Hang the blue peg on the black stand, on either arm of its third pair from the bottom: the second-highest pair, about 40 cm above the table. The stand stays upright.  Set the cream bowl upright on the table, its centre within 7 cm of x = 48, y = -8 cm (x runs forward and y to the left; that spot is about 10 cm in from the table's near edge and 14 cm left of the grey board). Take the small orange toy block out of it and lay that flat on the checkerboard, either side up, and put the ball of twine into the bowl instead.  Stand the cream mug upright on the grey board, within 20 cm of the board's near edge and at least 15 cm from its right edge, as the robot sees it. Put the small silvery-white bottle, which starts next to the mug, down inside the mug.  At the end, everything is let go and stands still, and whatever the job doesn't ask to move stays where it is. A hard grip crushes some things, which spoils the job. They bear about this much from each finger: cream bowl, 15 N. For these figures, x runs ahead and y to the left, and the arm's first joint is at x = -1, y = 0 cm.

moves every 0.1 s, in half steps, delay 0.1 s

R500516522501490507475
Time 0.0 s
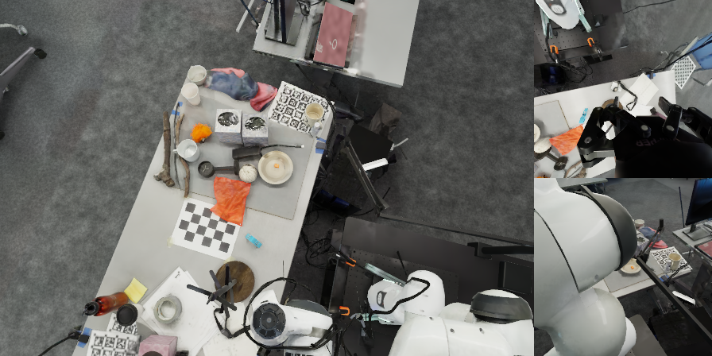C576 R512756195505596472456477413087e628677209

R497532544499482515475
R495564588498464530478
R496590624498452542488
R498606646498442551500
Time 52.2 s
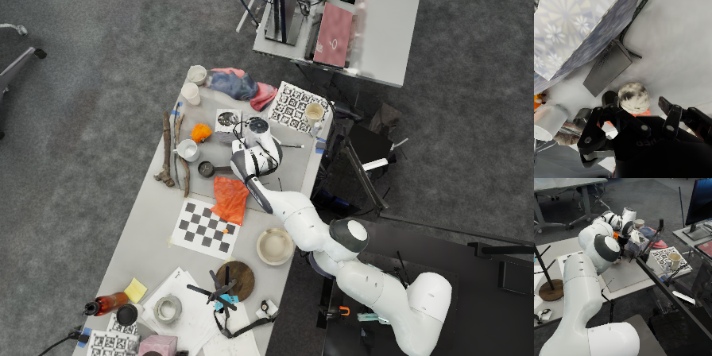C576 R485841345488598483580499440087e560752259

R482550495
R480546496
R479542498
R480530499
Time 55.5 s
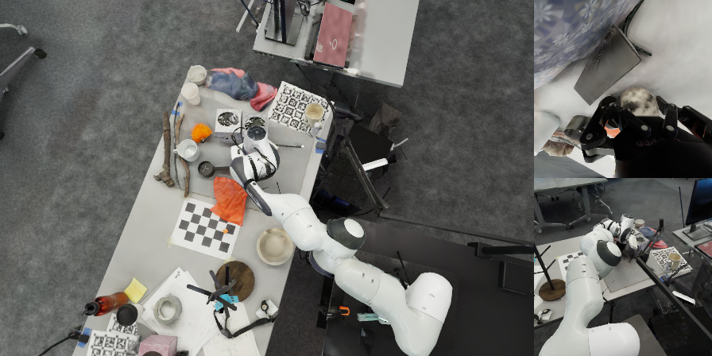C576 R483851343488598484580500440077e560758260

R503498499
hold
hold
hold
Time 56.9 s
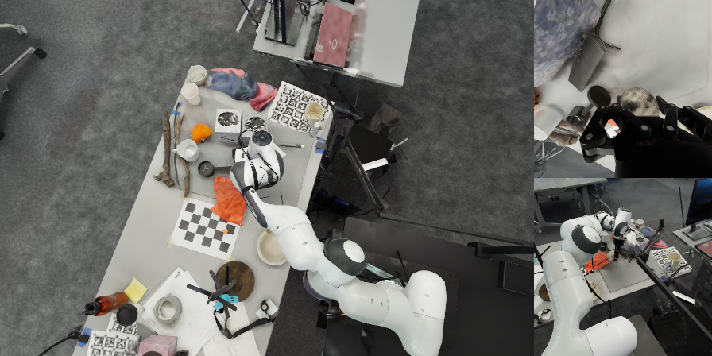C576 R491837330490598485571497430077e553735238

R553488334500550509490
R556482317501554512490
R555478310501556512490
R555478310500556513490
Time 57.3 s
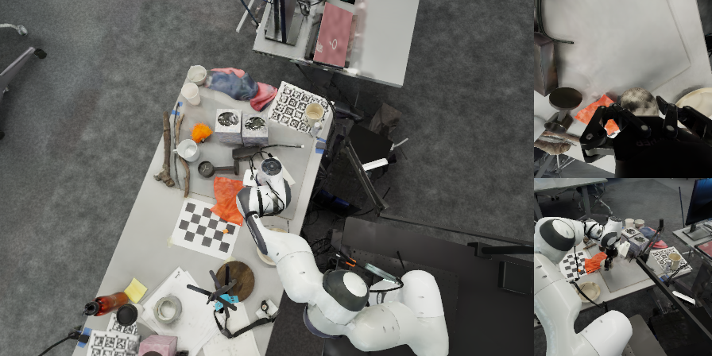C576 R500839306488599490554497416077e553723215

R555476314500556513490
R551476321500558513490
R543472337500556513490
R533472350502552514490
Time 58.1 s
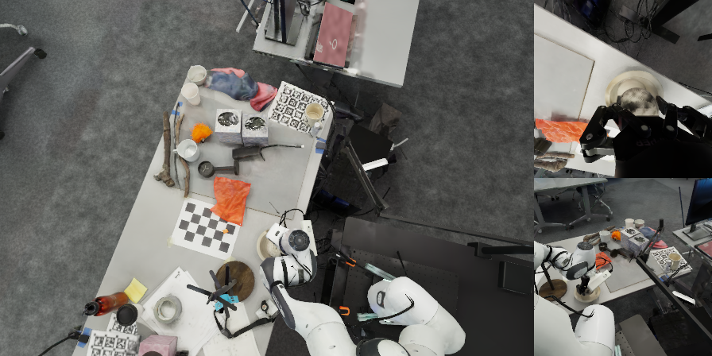C576 R520842260487599497518500402077e572705181

R453464516498514517490
R448464522500512518490
R446466521501510516490
R446468521501508516490
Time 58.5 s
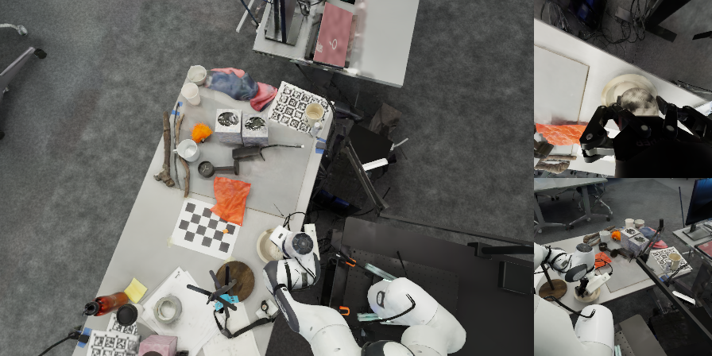C576 R521841259486599497514499401077e575703181

R450470517500506513490
R459478513500504509490
R475488509
R489498503
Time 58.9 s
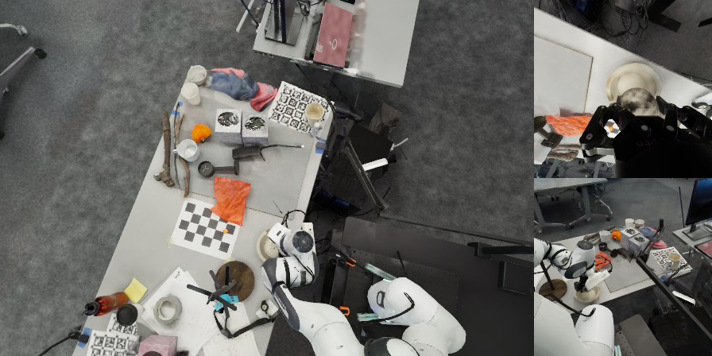C576 R515837261480598497511500401077e575701183

R500504500
R504508497
R504508497
R505508498
R505506498
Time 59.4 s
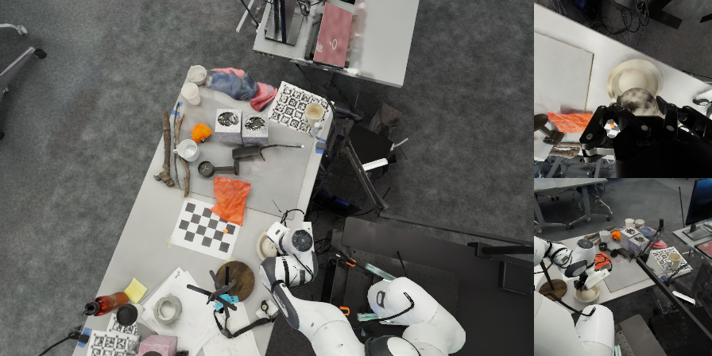C576 R514836261479598497511499401077e575701183

R504506500
R505504503
R505504503
R504504505
R504502505
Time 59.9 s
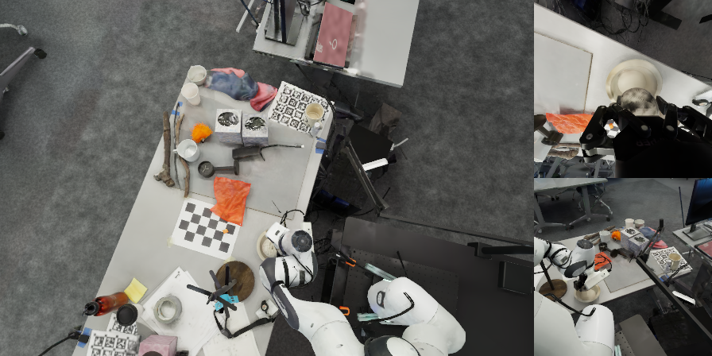C576 R514837261479598497511499401077e575701183

R504502502
hold
hold
hold
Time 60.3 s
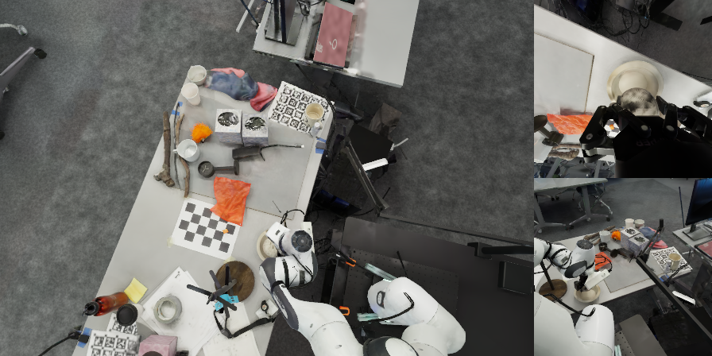C576 R515837261480598498511500401077e574702183

hold
R500516500
R500534500
R501548503
R500554509
R495552513
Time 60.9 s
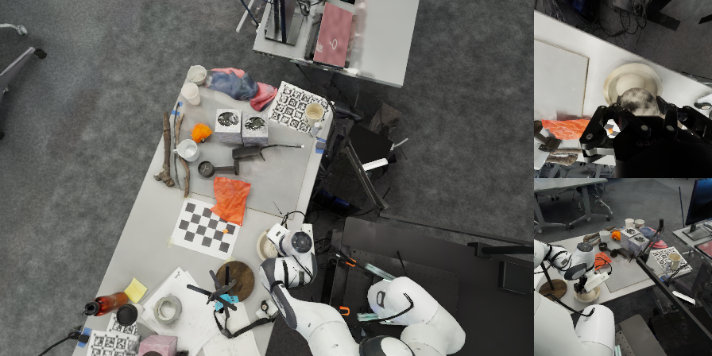C576 R516842259481598497509498400077e572704183

R492548516503494504490
R490542515504494505490
R488538514504494505490
R488524514503494504490
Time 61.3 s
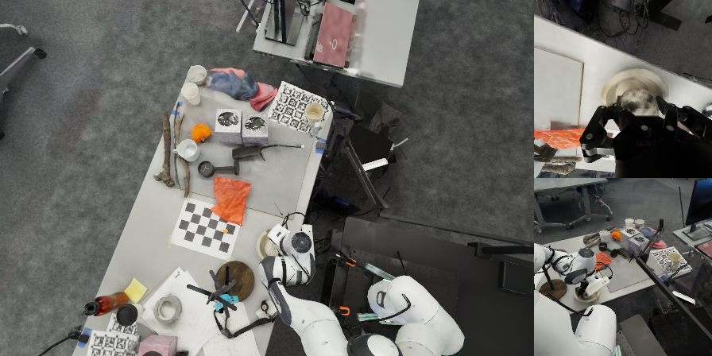C576 R516849260481598497508499400077e568708183

R487512511503494504490
R487504511503494504490
R486500509502494505490
R486498509502494505490
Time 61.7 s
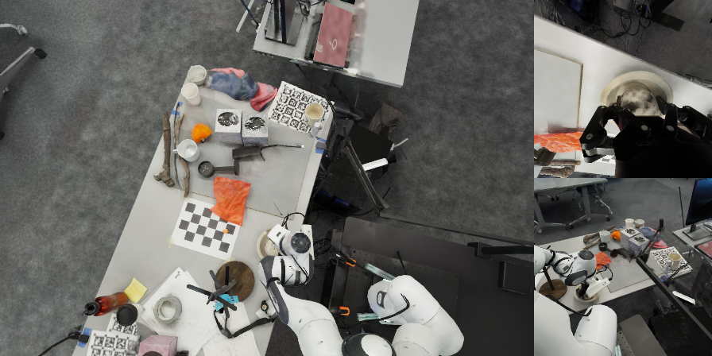C576 R516851260482598498509499400077e566711183

R489498508502494505490
R491498509
R495500506
R496500503
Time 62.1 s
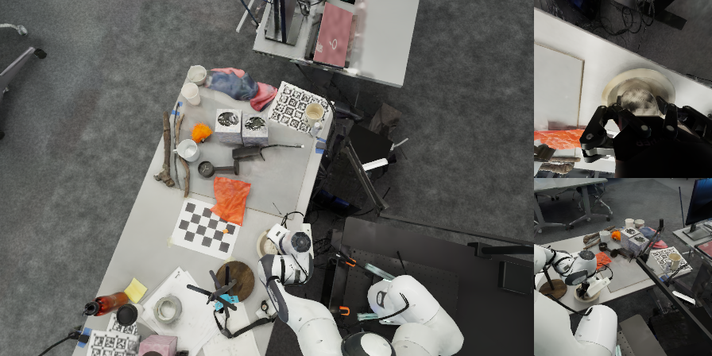C576 R515851261480598498511500401077e566711183

hold
hold
hold
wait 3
R501498498500500500514
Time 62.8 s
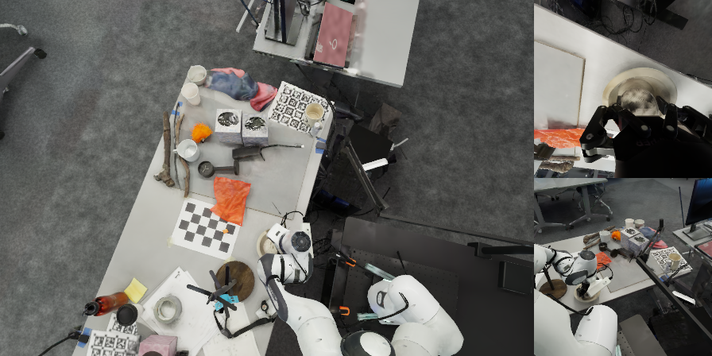C576 R515851262479598498511500401077e566711184

R501498498500500500510
R501498498500500500510
R501498498500500500506
hold
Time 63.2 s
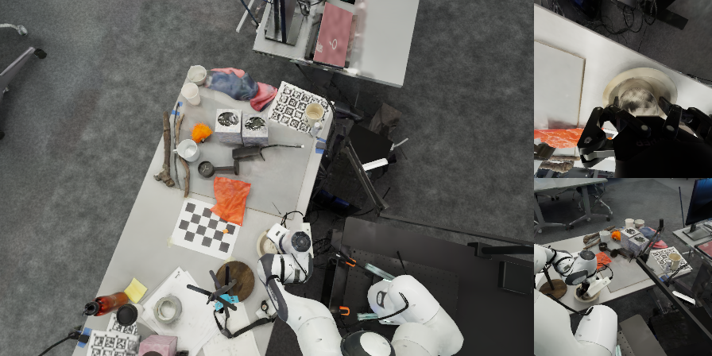C576 R515851262479598498511500401087e566711184

hold
R501476498
R501454498
R502420496
R508394493
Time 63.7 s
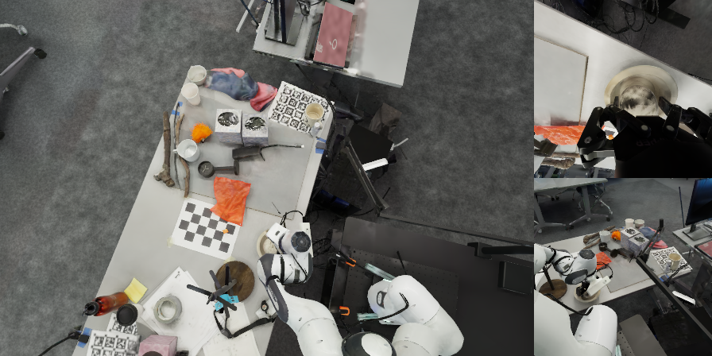C576 R513847263479598500513503401087e568709183

R512400486495504497500
R517416480492504498500
R521452477490504497500
R525478479491504495500
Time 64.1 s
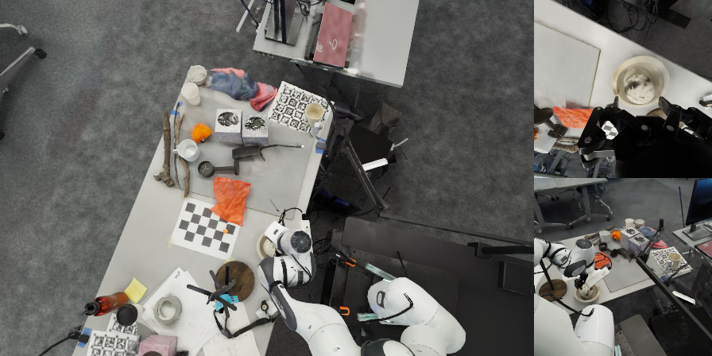C576 R512835264477597501513504401087e574703182

R524494483491504495500
R521498486494504495500
R519498490494502495500
R515496490494502495500
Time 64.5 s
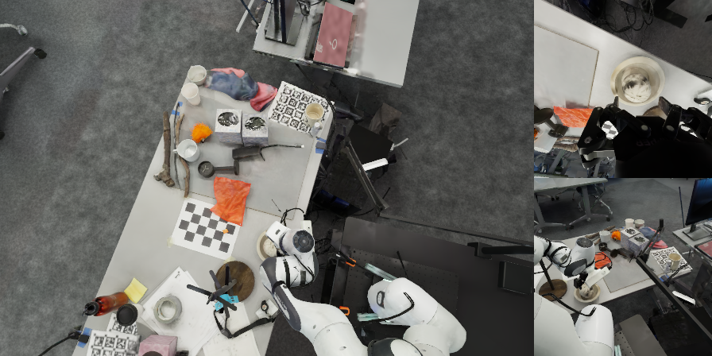C576 R513833263478597500512502401087e577700183

R512496490496502495500
R507496490
R504498493
R502500496
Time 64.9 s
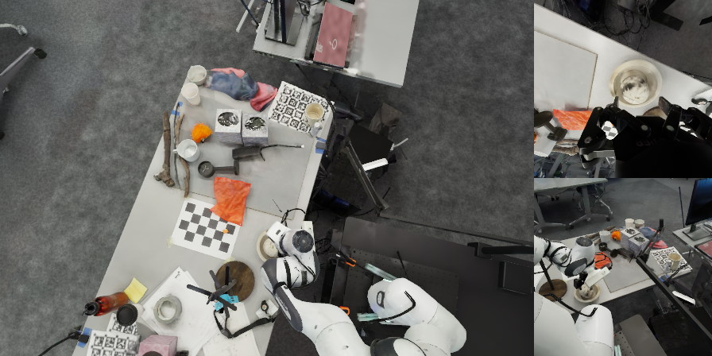C576 R515833262479598499511501401087e577699183

hold
hold
hold
hold
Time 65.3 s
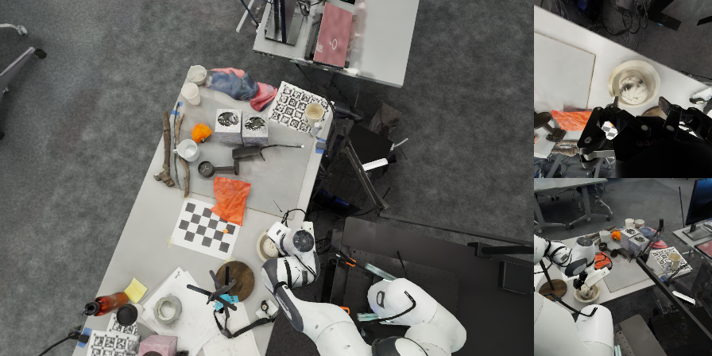C576 R515833261479598498511500401087e578699184

R495498513502502501500e495504502
R484490539505510503500e484510505
R470476583509524505500e469522511
R452462639516538508500e448536522
R440448696522552509500e426554533
R439440746528564510500e408572546
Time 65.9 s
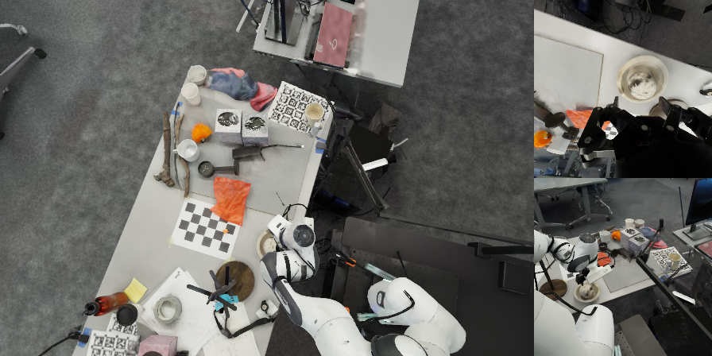C576 R511828274475597504495503400087e574700187

R446434779532574512500e394592560
R462460710526554507500e412582542
R474464721527558505500e408594555
R486468741529566506500e407610573
